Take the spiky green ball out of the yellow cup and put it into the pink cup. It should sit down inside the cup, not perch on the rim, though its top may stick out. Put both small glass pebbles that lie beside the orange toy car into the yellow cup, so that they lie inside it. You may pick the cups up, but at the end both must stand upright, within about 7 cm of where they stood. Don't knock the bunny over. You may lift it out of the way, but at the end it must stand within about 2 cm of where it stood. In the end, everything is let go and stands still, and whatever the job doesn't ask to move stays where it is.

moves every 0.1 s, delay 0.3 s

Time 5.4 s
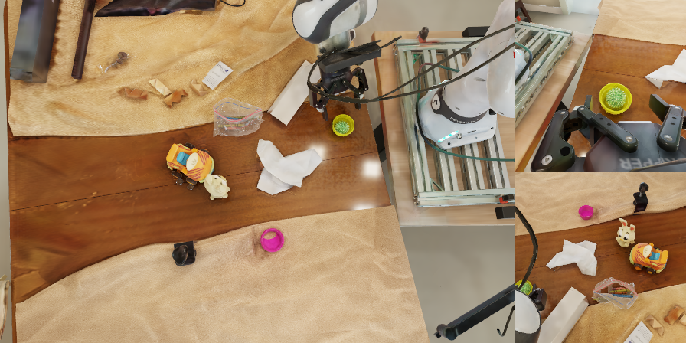C578 R552731337527563427407499464089e590586356

R506510492
R506510492
R506510491
R506510491
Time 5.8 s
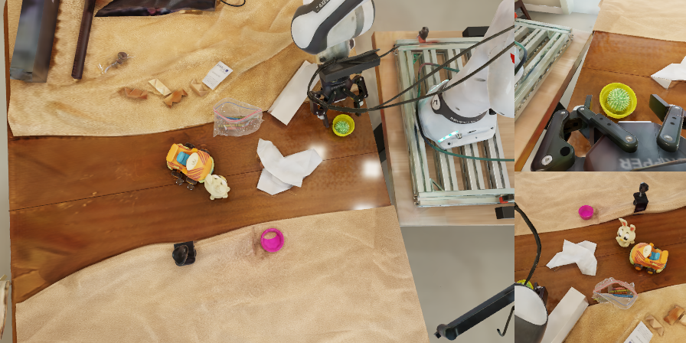C578 R553736334528563427407500464089e586588356

R506508492
R506506494
R505504496
R505503496
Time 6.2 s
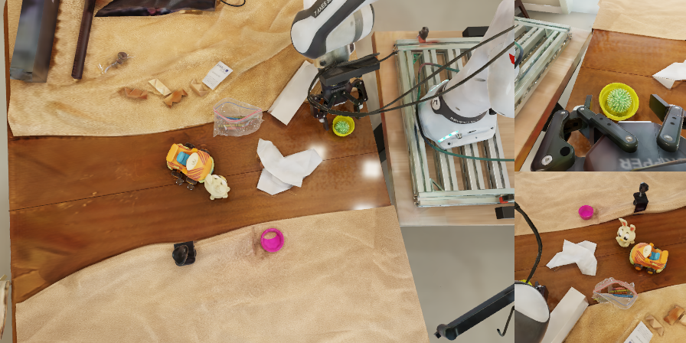C578 R553738333528563427407500464089e584589356

R504502497
R504501497
R503500497
R501499498
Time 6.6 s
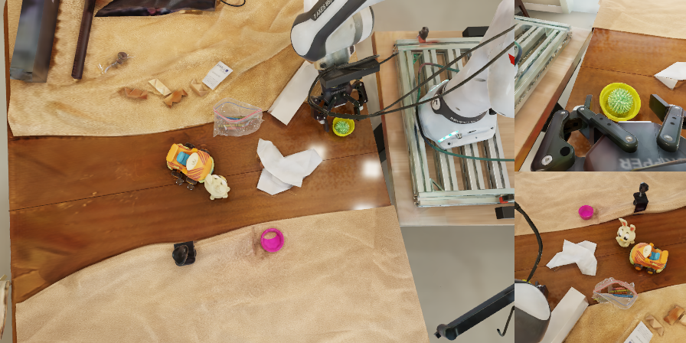C578 R554739332528563428407500464089e583589356

R500498499
R499497500
R499497501
R500497501
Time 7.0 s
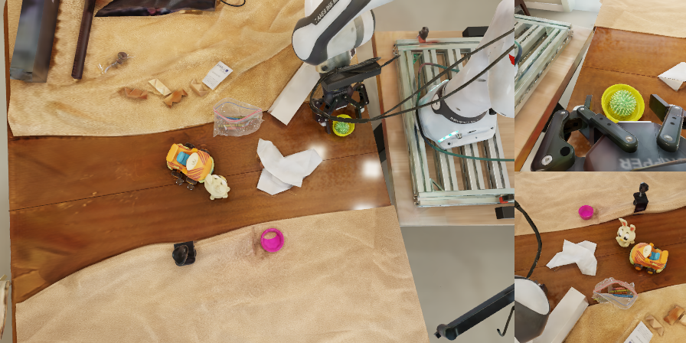C578 R555740331529564428407500463089e583589355

R500498501
hold
hold
hold
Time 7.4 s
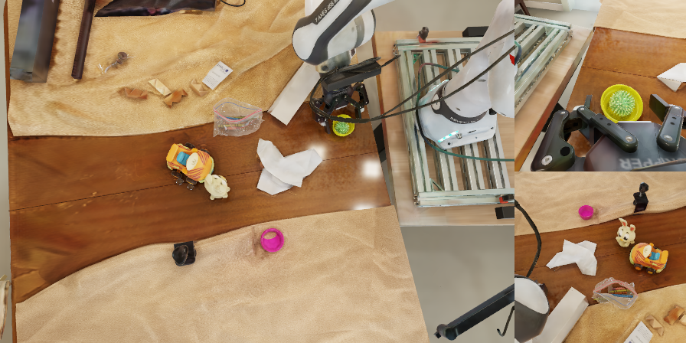C578 R554739331528564429407500463089e584589355

hold
R500500501500500499460
R500501501500500499460
R500500501500500499460
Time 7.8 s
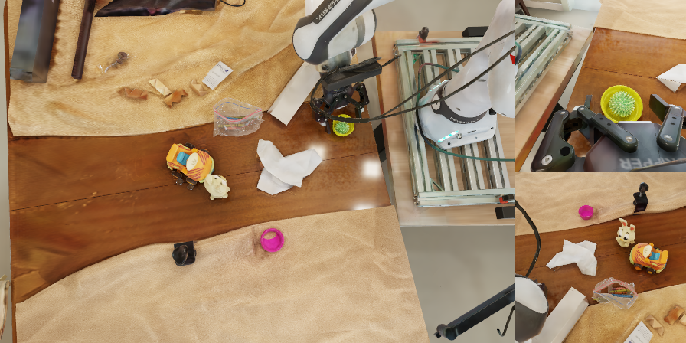C578 R554739331528564429407499463089e584589355

R500500501500500499460
R500495500500500499460
R500491500500500499460
R497468496501500500460
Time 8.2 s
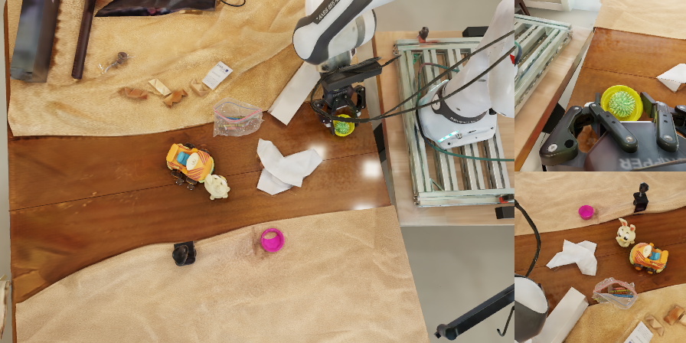C578 R554739331528564429407499463062e584589355

R494446493501499500460
R485434480504497502490
R477430469507495504490
R475447460510494505490
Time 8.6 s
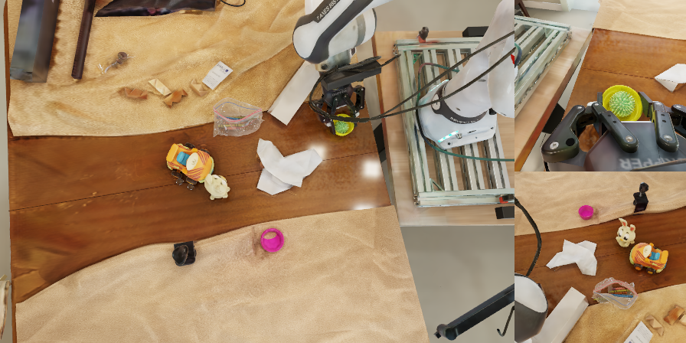C578 R553736331528564429407500464059e587587354

R476466456511492505490
R478483457512492504490
R484495471509494503490
R480500473509494503490
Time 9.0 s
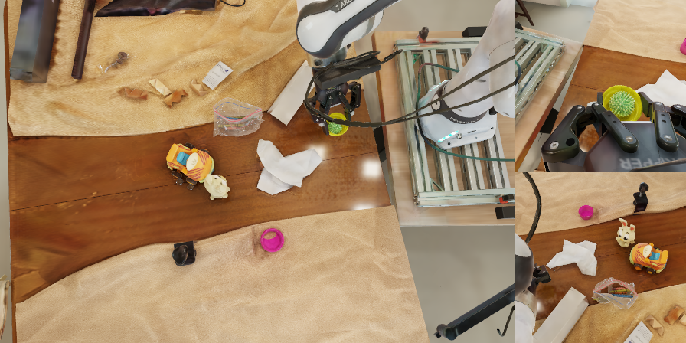C578 R545719323527569433408498461059e602581350

R474502472509494503490
R467501468511494504490
R472502472509494503490
R471503469509494503490
